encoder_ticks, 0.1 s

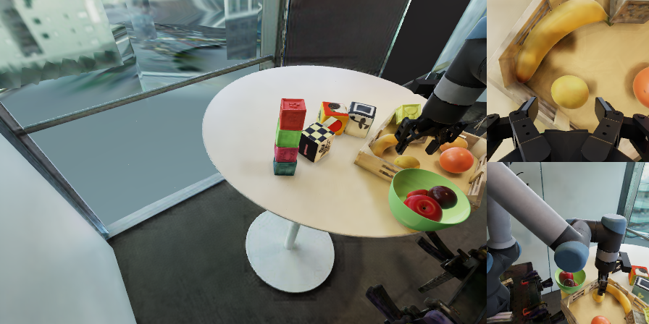R joints -215 -82 122 -130 -90 0, 452 -158 89, 0 0 -100, -58 -82 0, 70. Camera 334 467 507, 57 -39 -72, -57 -82 0
-403,1118,3432,573,1023,2047,70

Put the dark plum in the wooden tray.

-403,1038,3442,642,1022,1740,70
